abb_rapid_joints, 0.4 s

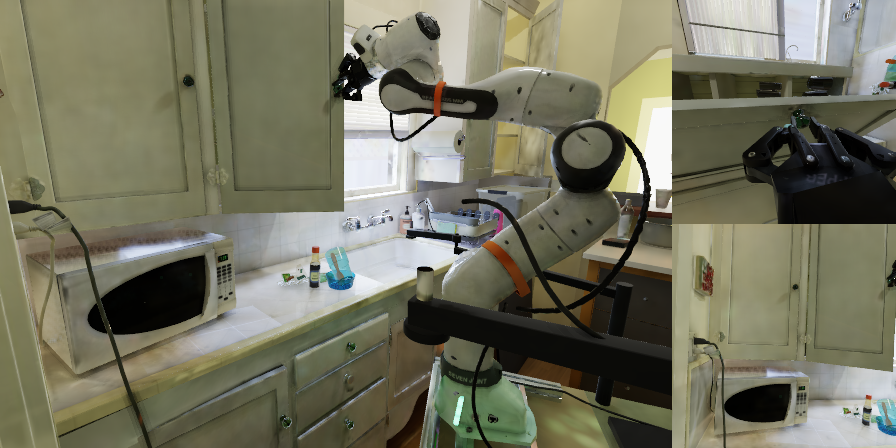R joints -6 -48 -11 -121 -36 147 -63, 416 -215 721, 83 -50 -26, -22 12 -97, 30. Camera 8 795 549, 37 -90 -21, -93 -38 0
MoveAbsJ [-6.4,-48.0,-11.0,-121.0,-35.7,146.6,-63.2], vmax, fine, tool0;
g_MoveTo 30.3;

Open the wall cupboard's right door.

MoveAbsJ [-14.6,-54.0,3.3,-123.8,-37.9,138.7,-50.5], vmax, fine, tool0;
g_MoveTo 0.0;
